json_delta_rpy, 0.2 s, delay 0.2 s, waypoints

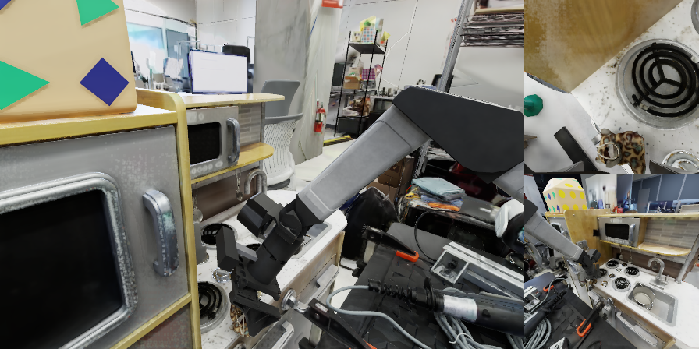R 490 116 37, 31 45 -84, 79 -62 -4, 74. Camera 245 401 481, 59 -72 -36, -76 -65 5

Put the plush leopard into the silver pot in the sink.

{"arm": {"position": {"x": 13.2, "y": 6.0, "z": -16.0}, "rotation": {"roll": -0.9, "pitch": -0.9, "yaw": -1.7}}}
